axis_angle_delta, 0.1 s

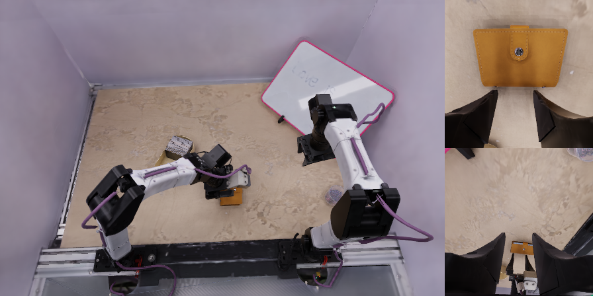R 276 -301 164, 5 -17 -98, -99 -16 -2, 42. L 228 -9 23, 1 -40 -92, -100 2 -1, 57. Camera -86 -27 938, 47 0 -88, -4 -100 -2

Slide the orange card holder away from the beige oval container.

right rotation: 1.00 0.00 0.05 0.1; gripper: 4.2
left position: 0.4 -3.3 0.1; rotation: -0.08 0.09 0.99 5.1; gripper: 5.6
